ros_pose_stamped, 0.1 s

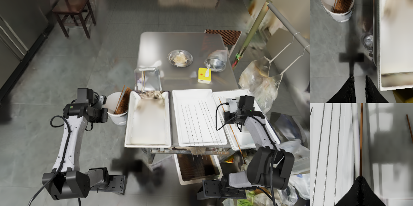R 358 -353 122, 46 3 -89, 11 -99 3, 2. L 281 315 215, 40 -14 -90, -2 -99 15, 18. Camera -105 41 951, 55 3 -84, 5 -100 0
right_pose: {position: {x: 0.3584, y: -0.3534, z: 0.1219}, orientation: {x: 0.969, y: 0.059, z: 0.239, w: 0.001}}
right_gripper: {position: 0.0020}
left_pose: {position: {x: 0.2806, y: 0.3148, z: 0.2146}, orientation: {x: 0.976, y: 0.006, z: 0.206, w: 0.074}}
left_gripper: {position: 0.0181}

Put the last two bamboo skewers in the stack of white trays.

right_pose: {position: {x: 0.3663, y: -0.3844, z: 0.1265}, orientation: {x: 0.962, y: 0.085, z: 0.259, w: -0.023}}
right_gripper: {position: 0.0000}
left_pose: {position: {x: 0.2808, y: 0.3146, z: 0.2146}, orientation: {x: 0.976, y: 0.006, z: 0.206, w: 0.074}}
left_gripper: {position: 0.0175}
